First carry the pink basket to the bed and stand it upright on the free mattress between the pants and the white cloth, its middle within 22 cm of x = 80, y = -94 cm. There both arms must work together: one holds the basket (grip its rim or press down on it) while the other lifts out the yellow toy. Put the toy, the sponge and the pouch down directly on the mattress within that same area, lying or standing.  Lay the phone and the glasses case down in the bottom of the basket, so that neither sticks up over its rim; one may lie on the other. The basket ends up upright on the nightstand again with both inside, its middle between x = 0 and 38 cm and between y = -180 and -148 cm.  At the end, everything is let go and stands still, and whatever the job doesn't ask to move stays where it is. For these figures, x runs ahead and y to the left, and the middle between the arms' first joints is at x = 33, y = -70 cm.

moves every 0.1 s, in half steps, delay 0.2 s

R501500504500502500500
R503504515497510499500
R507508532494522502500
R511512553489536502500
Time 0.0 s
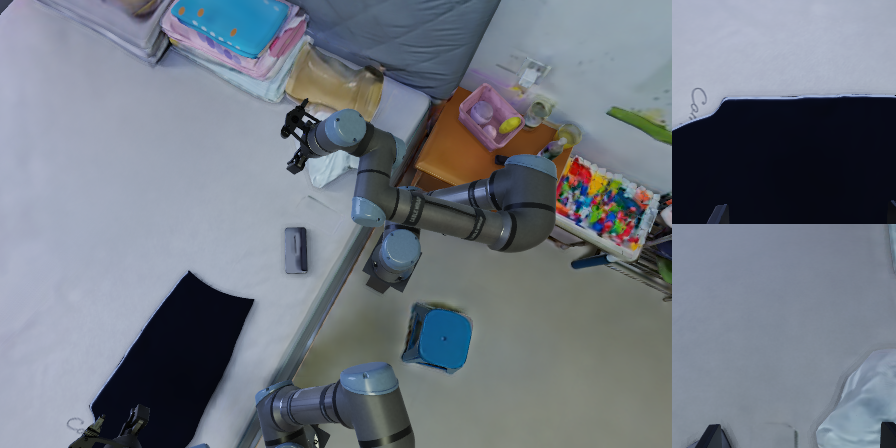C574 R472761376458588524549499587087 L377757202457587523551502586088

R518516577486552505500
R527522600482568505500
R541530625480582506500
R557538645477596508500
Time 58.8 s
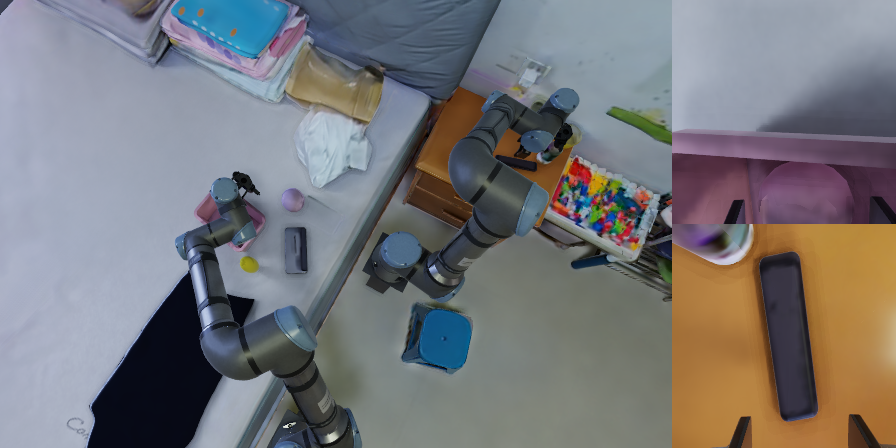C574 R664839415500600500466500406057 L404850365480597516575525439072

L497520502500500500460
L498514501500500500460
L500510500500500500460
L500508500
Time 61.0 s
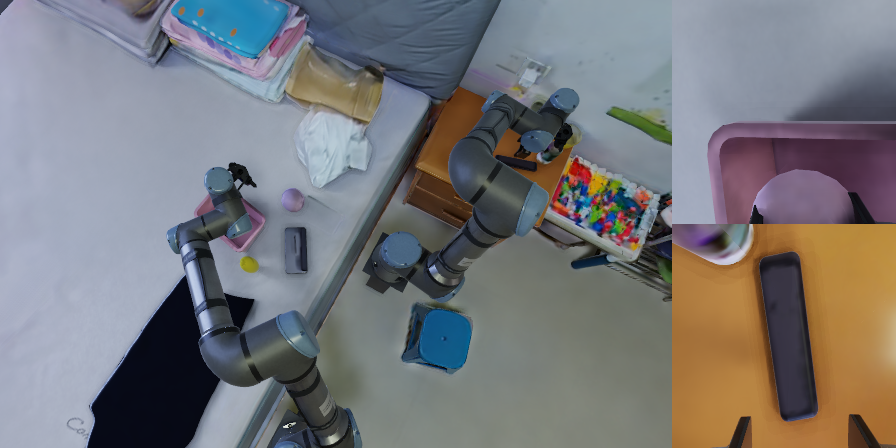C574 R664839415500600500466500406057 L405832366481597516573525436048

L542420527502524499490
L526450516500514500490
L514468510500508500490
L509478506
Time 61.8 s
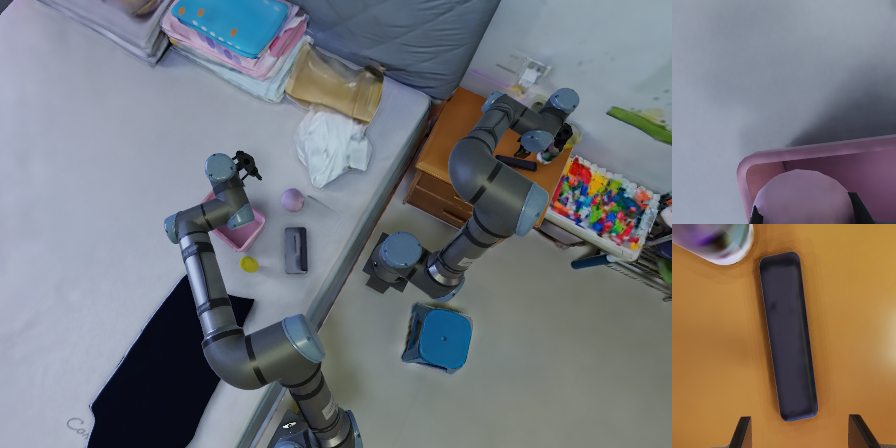C574 R664839415500600500466500406057 L412818371484597519563525427048

hold
L518542517501502502490
L567636549501508502490
L616730571500516500490
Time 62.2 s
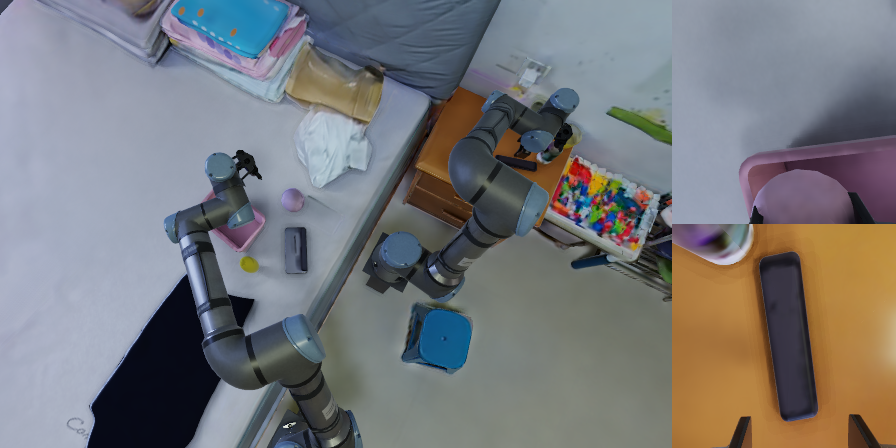C574 R664839415500600500466500406057 L412817371483597519563525426048

L606718564500514500490
L606712554499514498490
L575648532499510498490
L547598516499506498490
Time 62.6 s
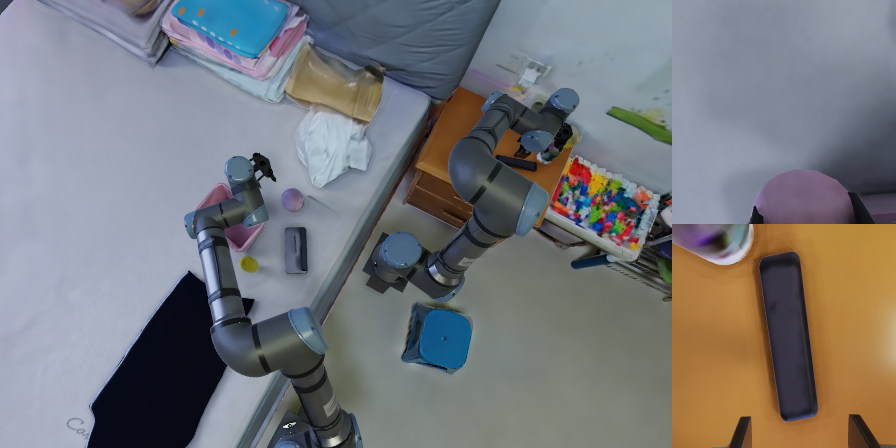C574 R664839415500600500466500406057 L422836378484596521559526424047

L528560505
L513534501
L506522498
L503516498
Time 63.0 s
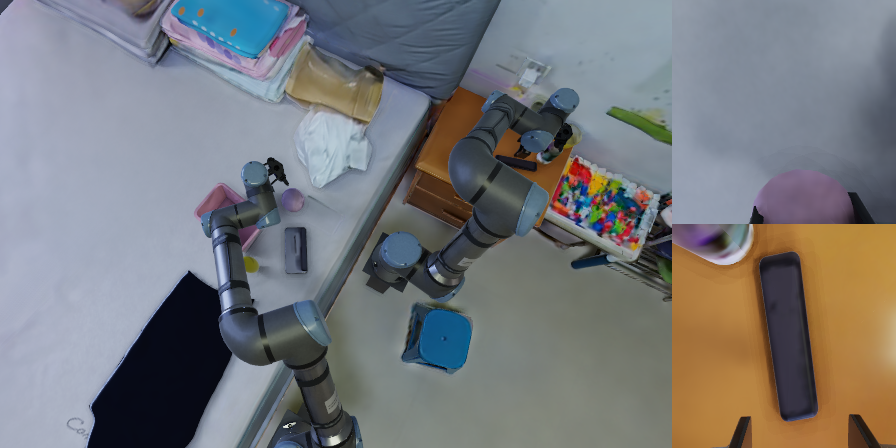C574 R664839415500600500466500406057 L429848381485597521557526422047

L502512499
L501508497
L499504498
hold
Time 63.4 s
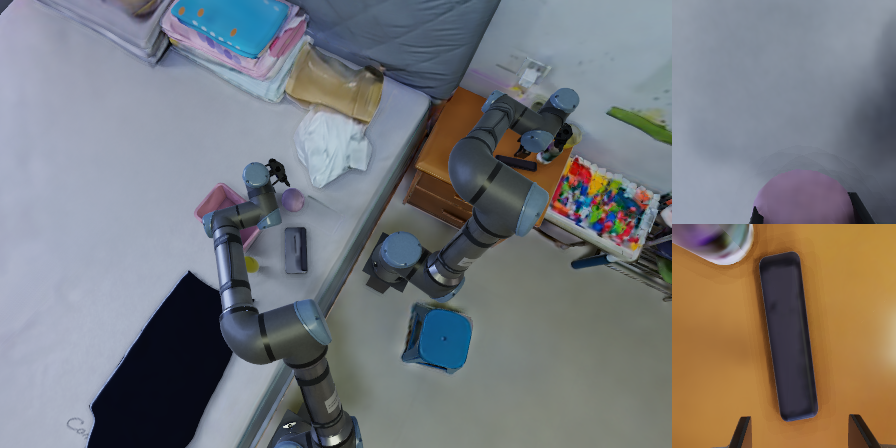C574 R664839415500600500466500406057 L430851381485597521557526422047

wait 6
L500508500
L501520502
L501522502
L500524500
L502520499500500500532
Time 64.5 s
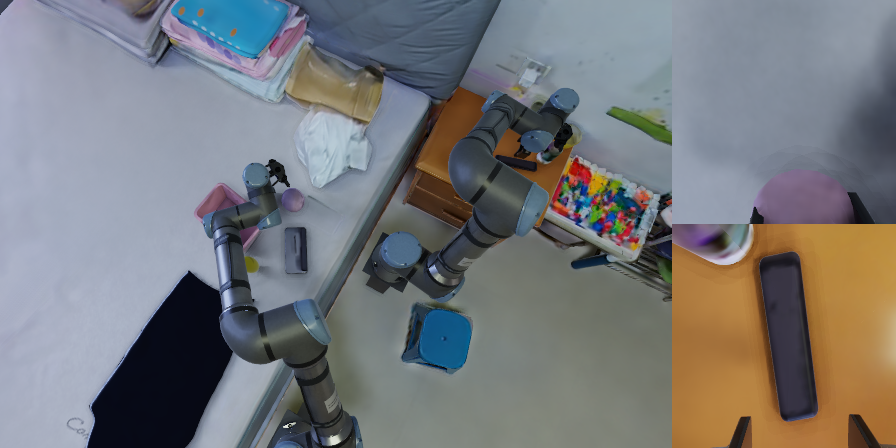C574 R664839415500600500466500406057 L430852381485597521557526422047

L502514499500500500532
L502510499500500500532
L502508499498500501532
L502506499498500501530
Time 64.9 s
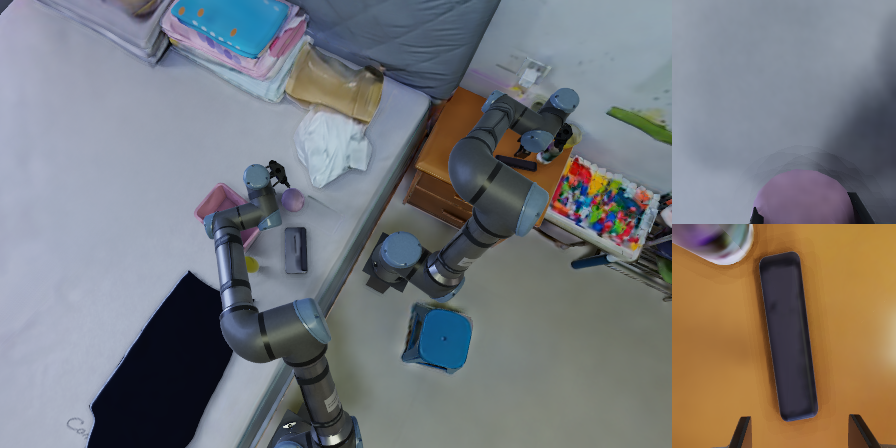C574 R664839415500600500466500406057 L430854381485597521557526422048

L502506499498500501515
L503502501
hold
hold
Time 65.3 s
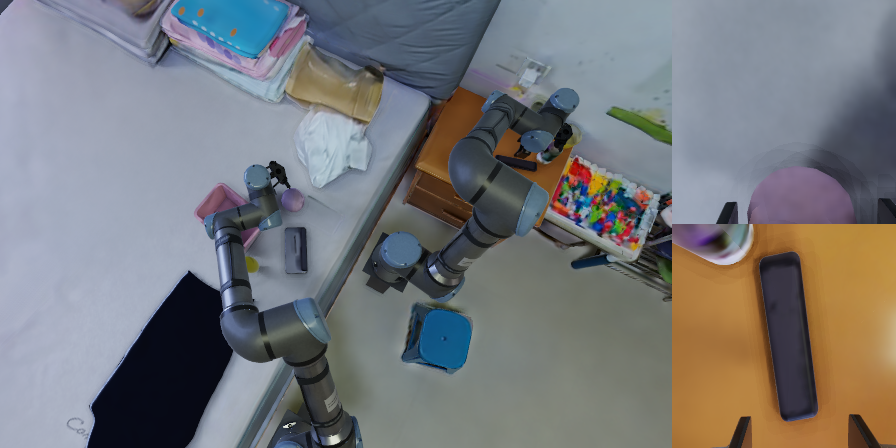C574 R664839415500600500466500406057 L430855381485597521557525422079

hold
hold
hold
hold
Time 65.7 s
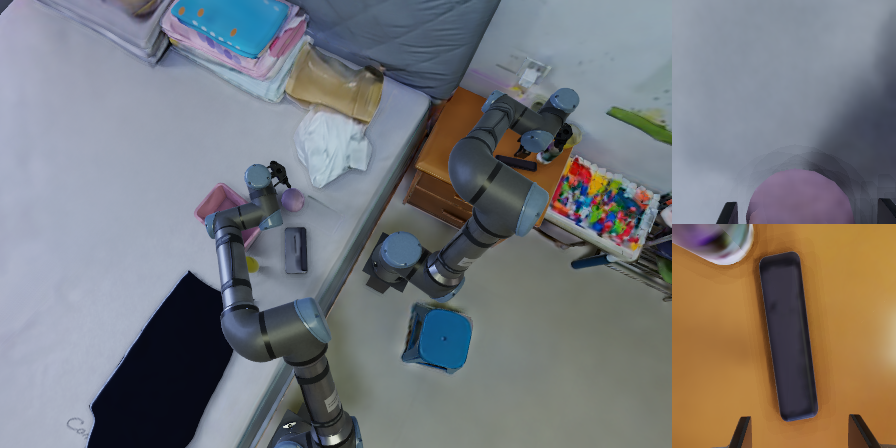C574 R664839415500600500466500406057 L430855381485597520557525422079

hold
L501476494
L505454489
L514416474502496499508
L524382460502494496508
L535374430504482492508
L545374406505470487508
L552380388506460484500
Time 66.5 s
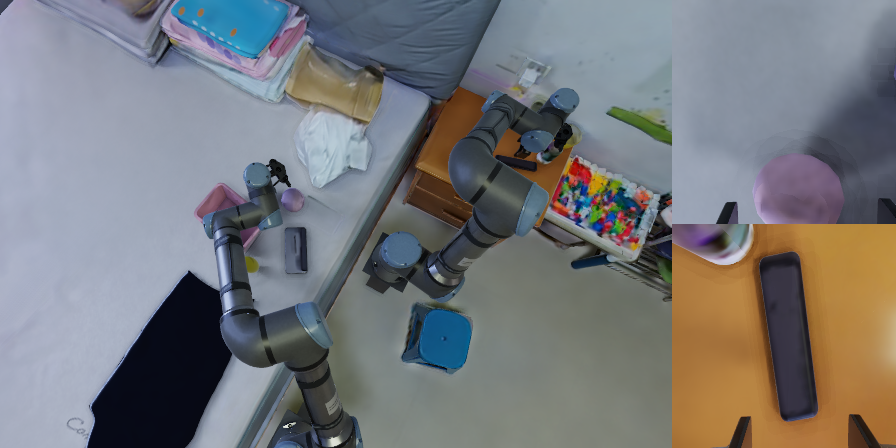C574 R664839415500600500466500406057 L431846379485597521558525422081

L556384375507454481500
L544414400504462485500
L531442431505474489500
L518468459503484493500
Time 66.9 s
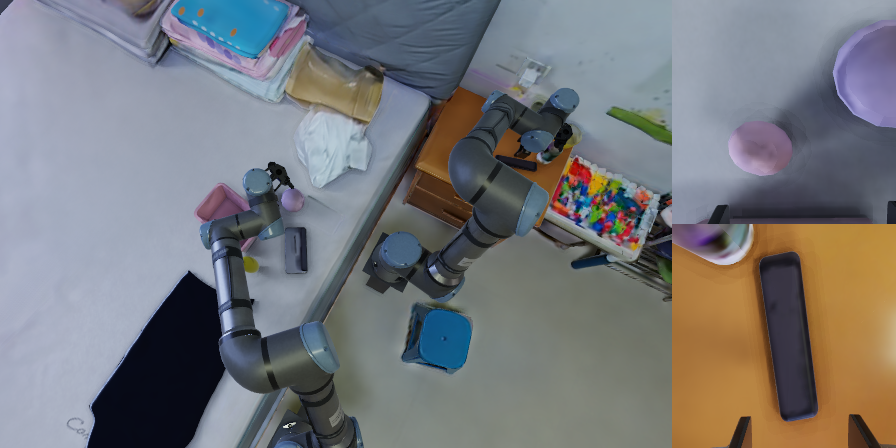C574 R664839415500600500466500406057 L437832367488597521570523432087

L507484478501492497500
L502492489
L501496494
L499498496
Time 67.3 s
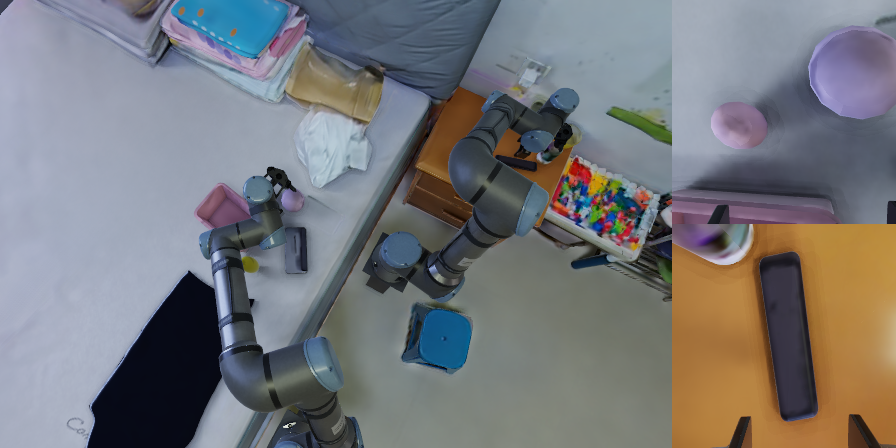C574 R664839415500600500466500406057 L440826361489597521576522439087

hold
hold
L501504494502498499500
L510514479502490496500
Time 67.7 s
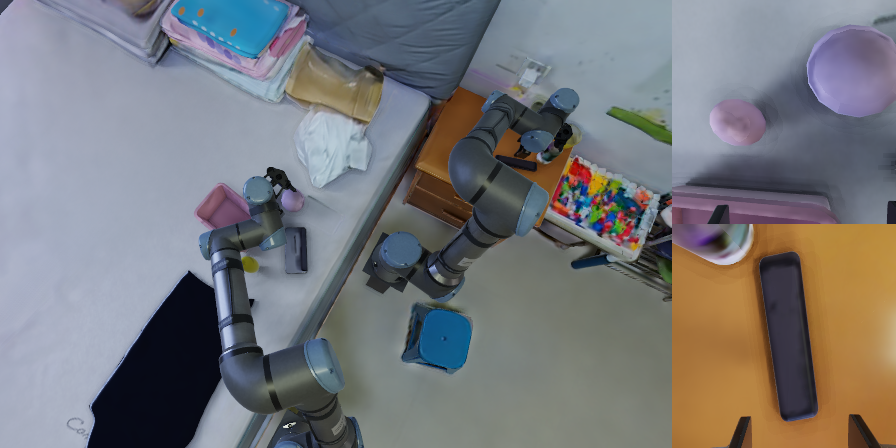C574 R664839415500600500466500406057 L440826360489597521577521440087

L520528455506478491500
L536546425509462484500
L548562393511450481500
L561574362512438475500
L572582338513432472500
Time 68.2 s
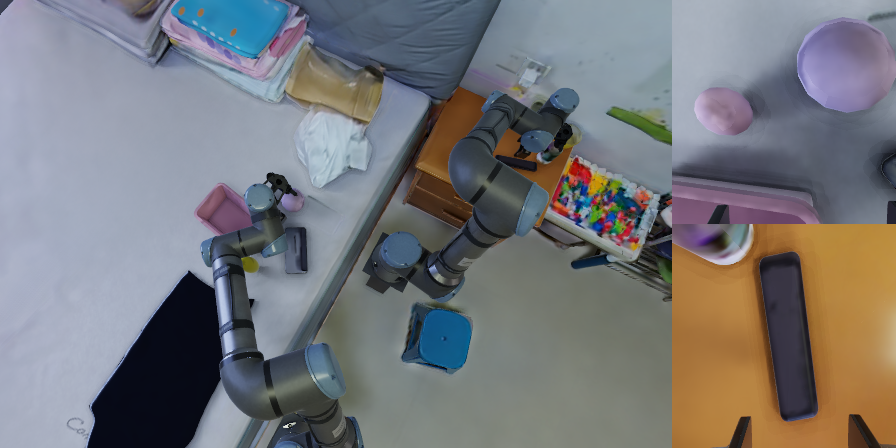C574 R664839415500600500466500406057 L442829355491597522582520447087

L579584324511428471500
L581582317510428469500
L579576324510434472500
L569564345508444476500
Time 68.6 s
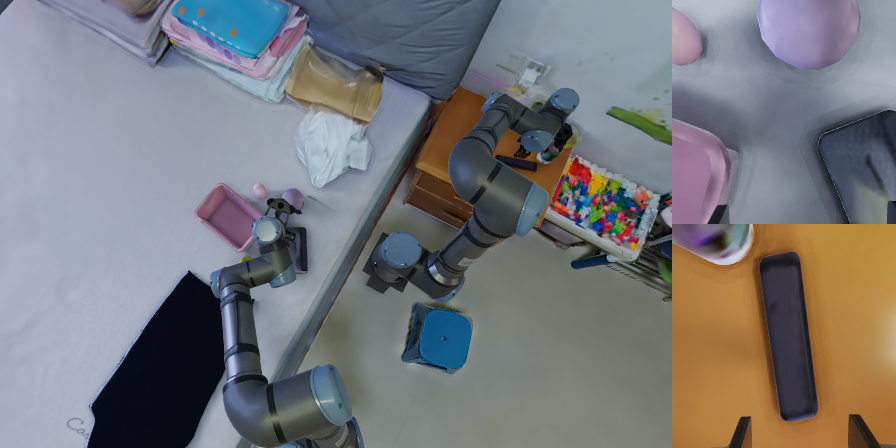C574 R664839415500600500466500406057 L450838336495597525595512472087

L553548382505458482500
L537532422504472488500
L520518455503484493500
L511508478502492496500
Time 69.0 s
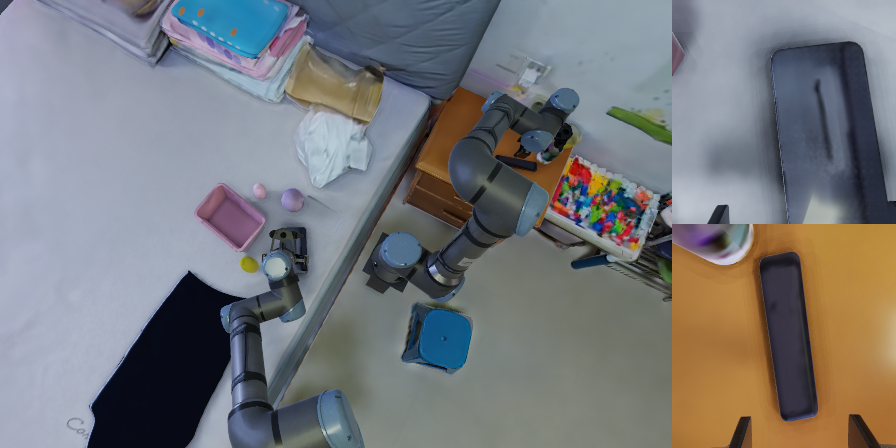C574 R664839415500600500466500406057 L458846317499596527600502496087

L506504491
hold
hold
hold
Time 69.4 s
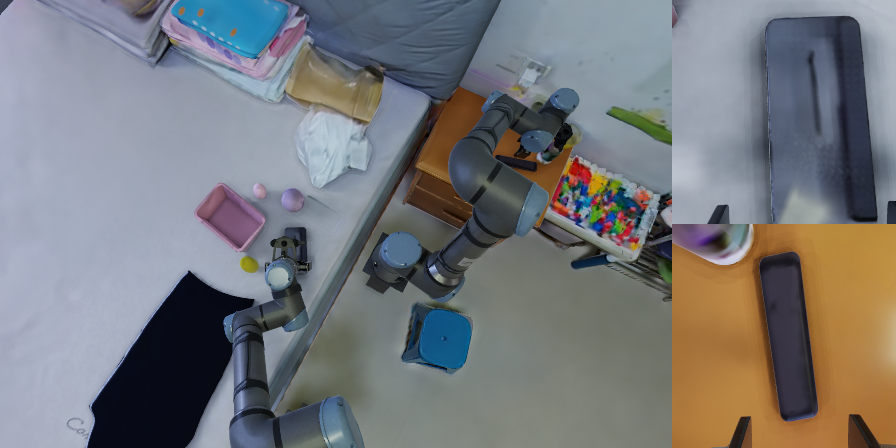C574 R664839415500600500466500406057 L460848313499596528600500501087

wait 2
L503512501
L508522502498498501500
L513534501
L516542499497496499500
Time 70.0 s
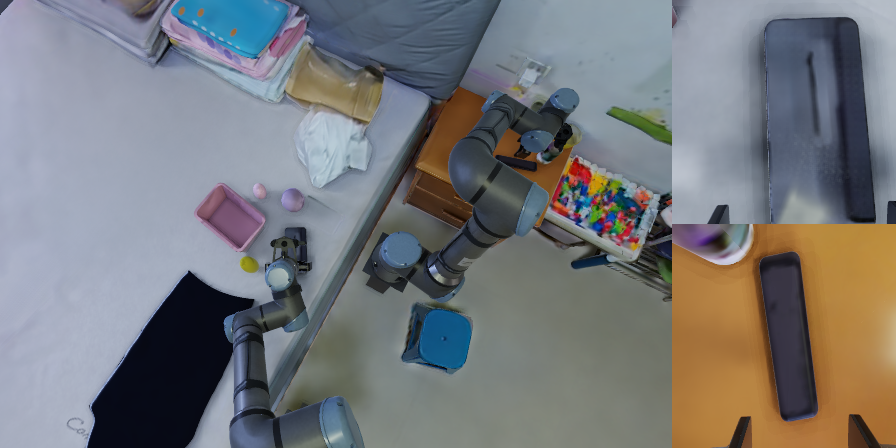C574 R664839415500600500466500406057 L461848313500596528600500502087

L516546499
L518548498500496500500
L519548499
L514546500
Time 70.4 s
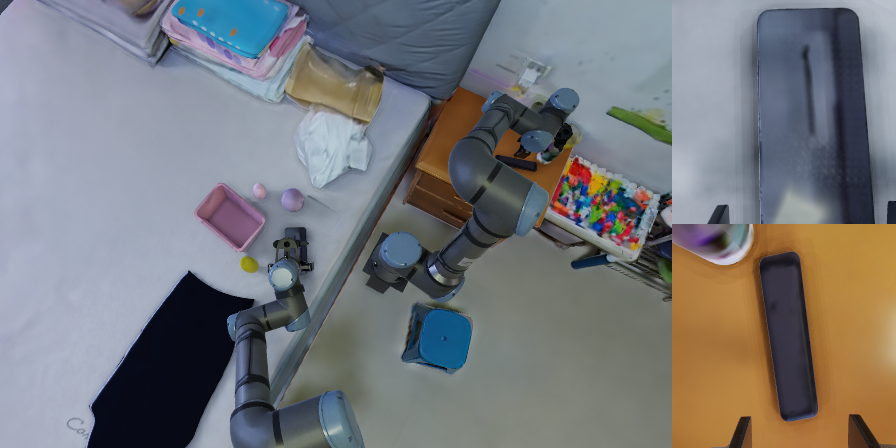C574 R664839415500600500466500406057 L462852313499596528600500503087

L509542499
L506536498
L503532498
L502526499
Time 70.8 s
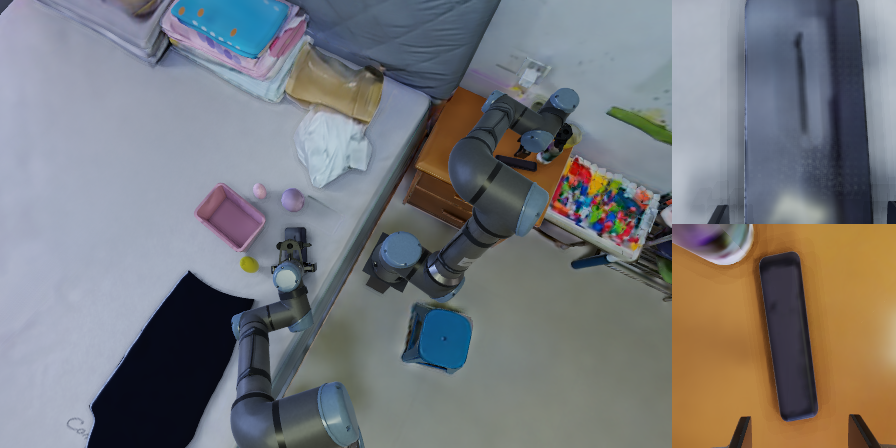C574 R664839415500600500466500406057 L464857313499596528600500504087

L502522499
L502516499
L502510499
L501506497497498499460
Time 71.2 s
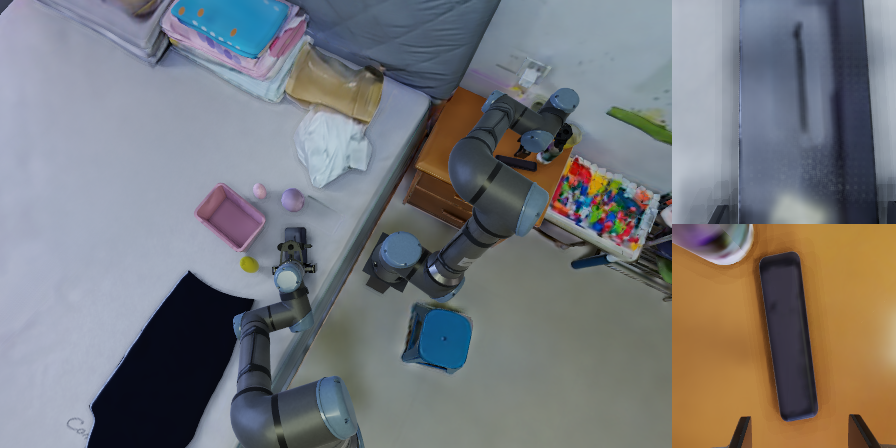C574 R664839415500600500466500406057 L464861313499596528600500504087

L499504498497498499460
L499504498497498499460
hold
L499500503500500500460
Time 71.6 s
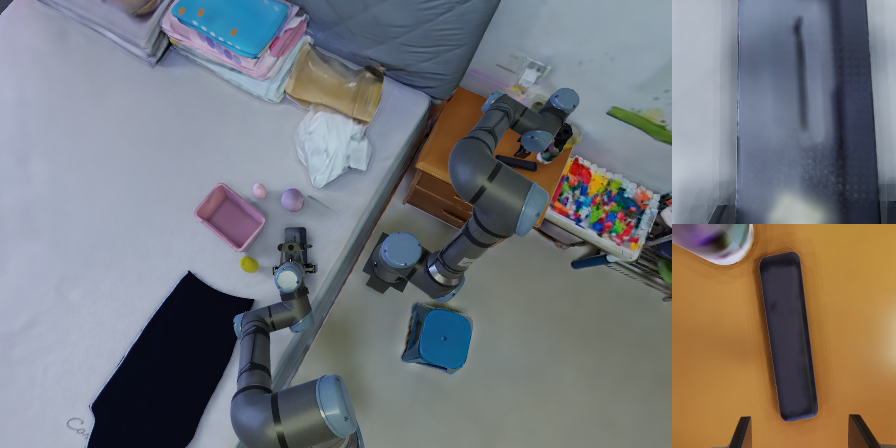C574 R664839415500600500466500406057 L464862313499596528600500505083

L500500500500500500460
L500500500500500500460
hold
hold
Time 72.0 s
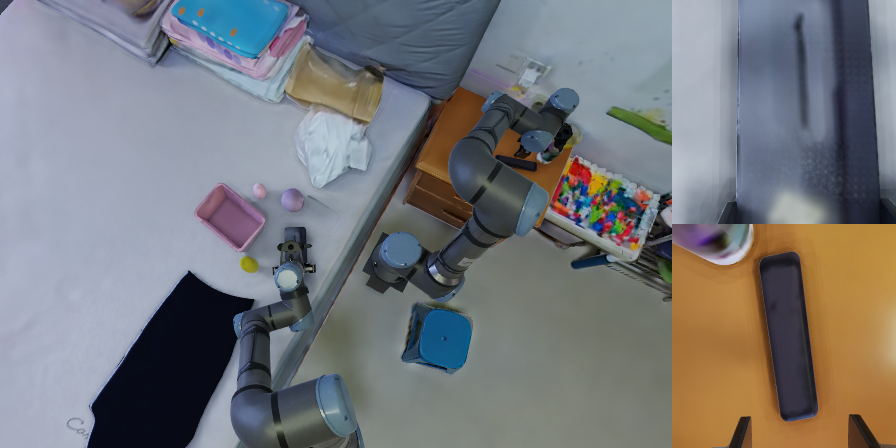C574 R664839415500600500466500406057 L464862313499596527600500505078

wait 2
L500478500
L500458500
L497420502500498500490
L491388508500496500490
L478368517496484498490
L465360526495474496490
L452356533491464494490
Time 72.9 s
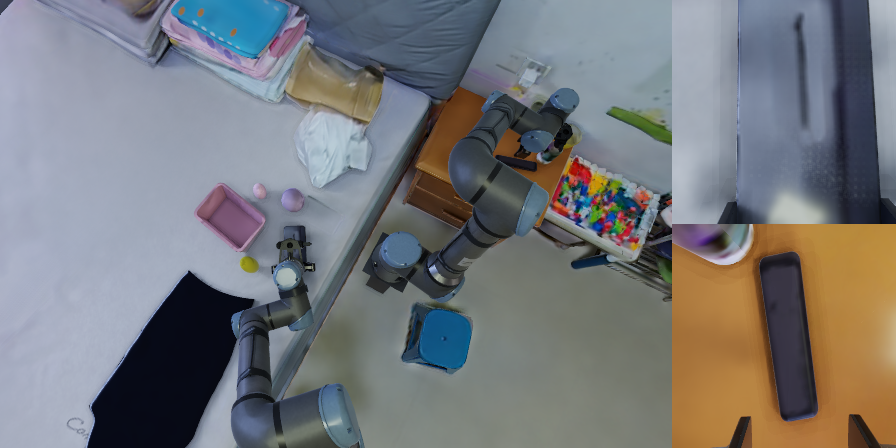C574 R664839415500600500466500406057 L464854313499597526600500506078

L445354537488460493490
L457388529491468494490
L470420520495478496490
L482452512497488499490
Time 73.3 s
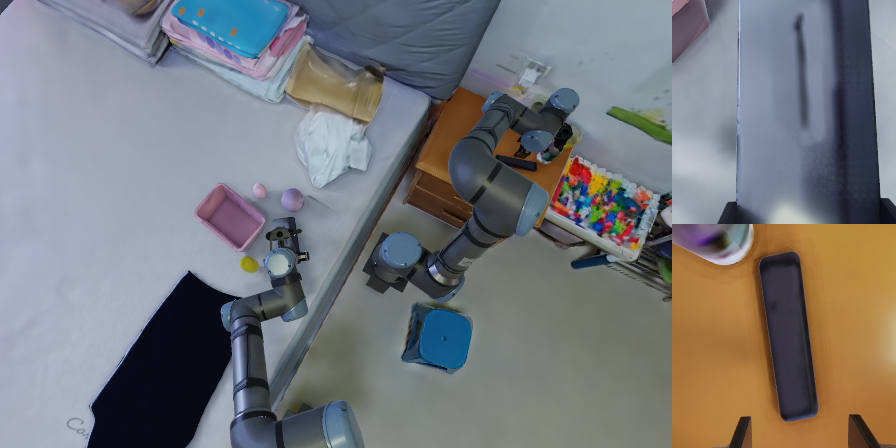C574 R664839415500600500466500406057 L459838317498598522598498519078

L490472507500494500490
L495484503
L497490502
L498492501
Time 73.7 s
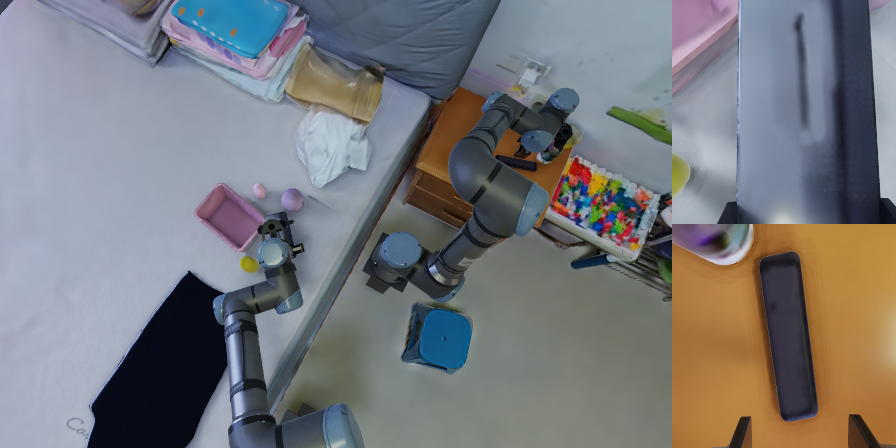C574 R664839415500600500466500406057 L456832319497598520597497526078

L498496501
hold
hold
hold
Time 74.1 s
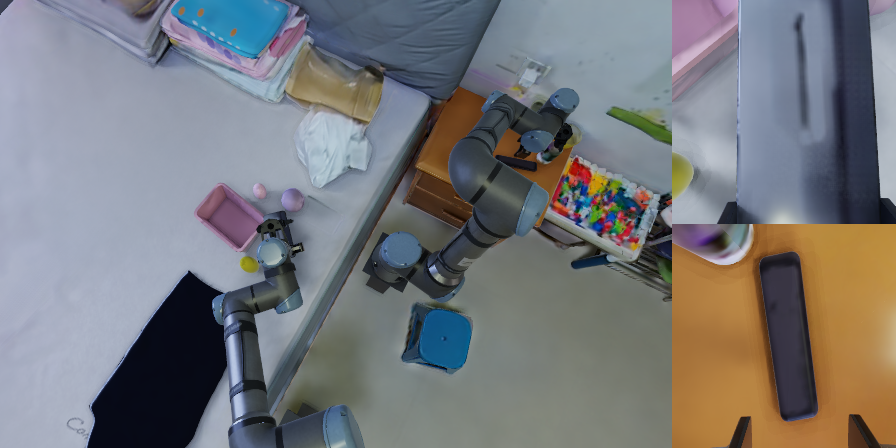C574 R664839415500600500466500406057 L456830319497598520596497526078

L494500506499496498490
L475494524494484494490
L449488549489466491490
L418482572482448488490
L392474590475432485490
L374470595473420485490
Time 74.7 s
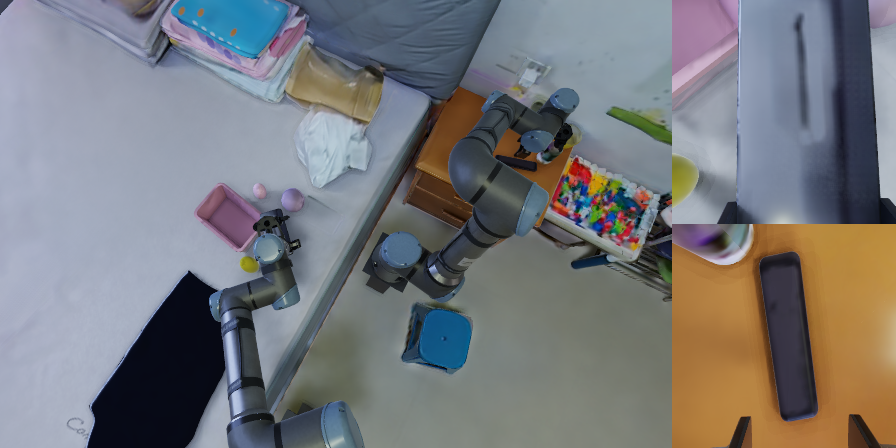C574 R664839415500600500466500406057 L453829322498598519595496532078

L364470592470414484490
L366472581471416486490
L382478565473424489490
L408484546477442491490
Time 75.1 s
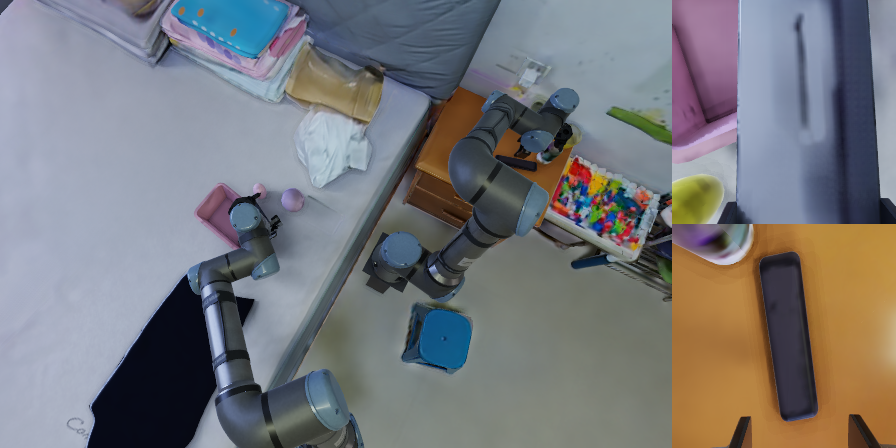C574 R664839415500600500466500406057 L439825333500600508580495560078

L440492529484460494490
L464498515491478497490
L483500507494488499490
L492502503497494499490
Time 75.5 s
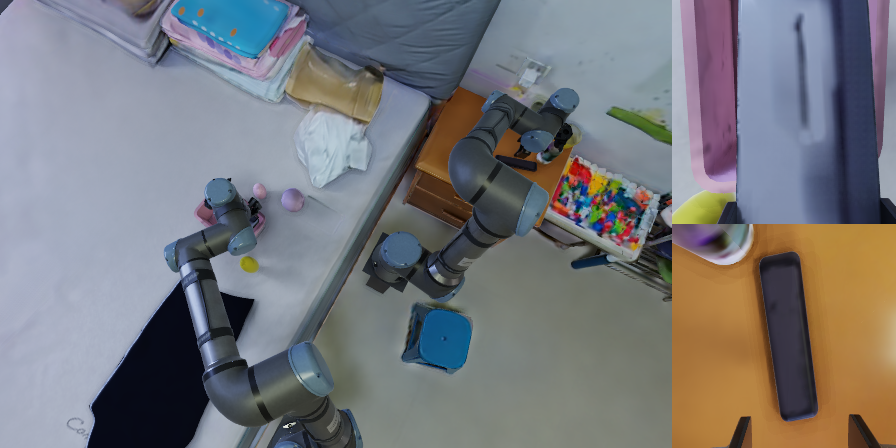C574 R664839415500600500466500406057 L427823339503600499561499579078

L497504499
L500504500
L500504500
hold
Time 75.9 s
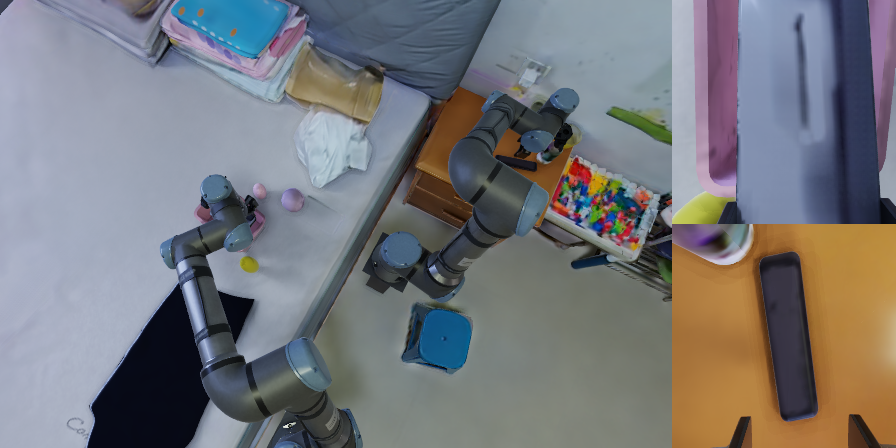C574 R664839415500600500466500406057 L426822340503600498558500581078

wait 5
L495510503
L490520507
L483530511
L480536513
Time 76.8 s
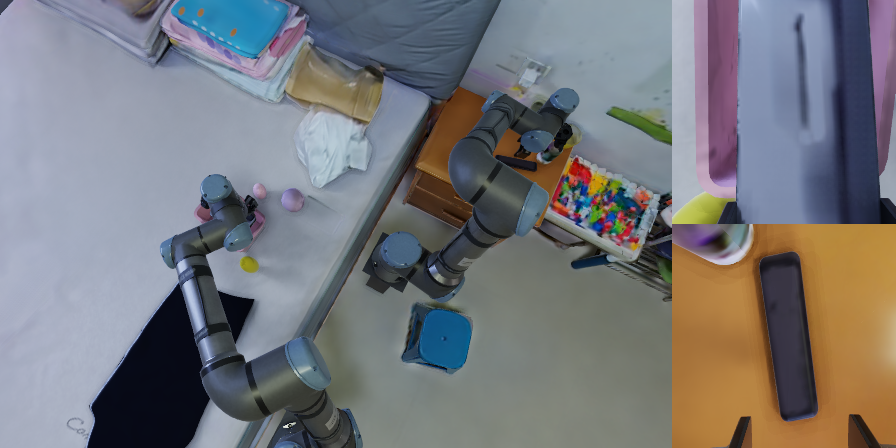C574 R664839415500600500466500406057 L425823340504600497558500581078

L477540516
L475540517
L478532515
L480534513
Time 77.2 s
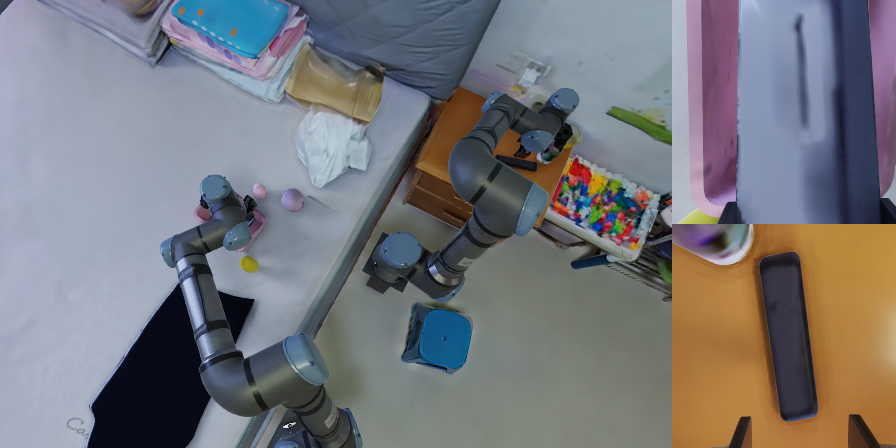C574 R664839415500600500466500406057 L423827342504600497558500581078

L482536512
L482540512
L482542512
L482544512
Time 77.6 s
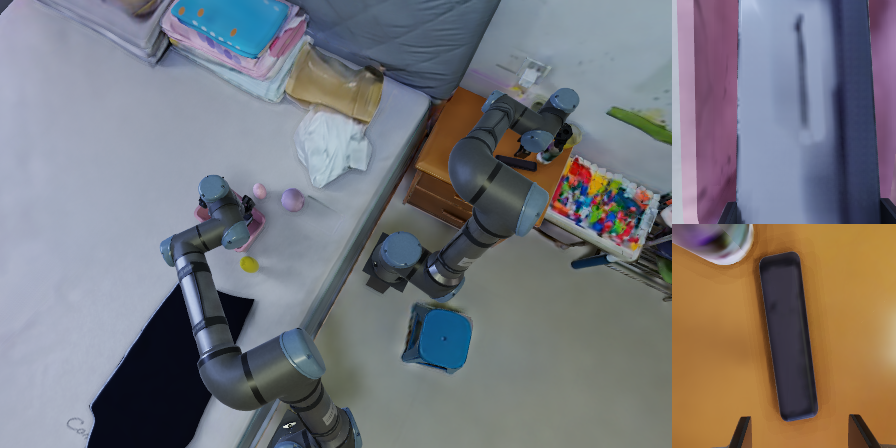C574 R664839415500600500466500406057 L421831343504600497558500581078

L482544512
L485536510
L488536508
L492538506
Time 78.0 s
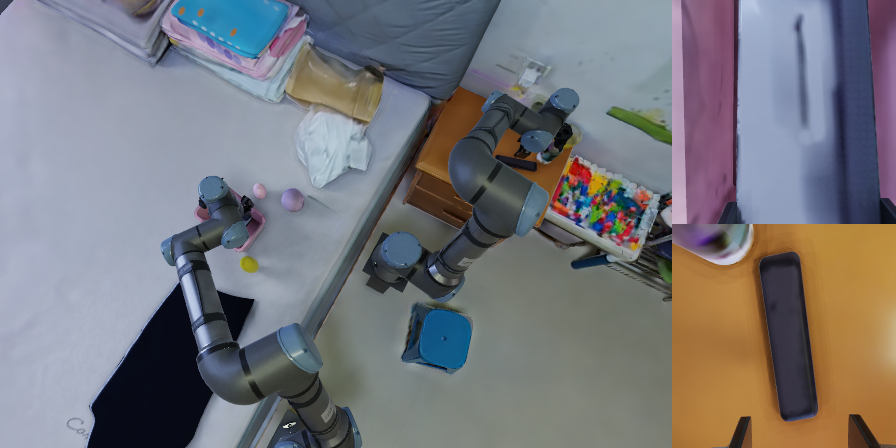C574 R664839415500600500466500406057 L419836345504600497558500581078

L495542503
L496548501
L497552499
L499552498
